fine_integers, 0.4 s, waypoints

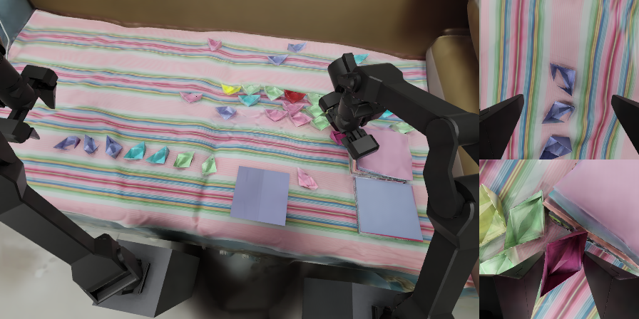R 439 -180 29, 15 -23 -96, -86 -51 -1, 37. L 296 571 118, -3 19 -98, 99 11 0, 86. Camera 52 45 600, 42 7 -91, 17 -99 0
43886,-18020,2929,25980,-14834,3682,3689,29642,57147,11821,-19987,-22204,-1900,8600

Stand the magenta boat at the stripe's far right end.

43904,-18003,7085,25989,-14856,3730,3785,29648,57151,11839,-19997,-22194,-1900,8550
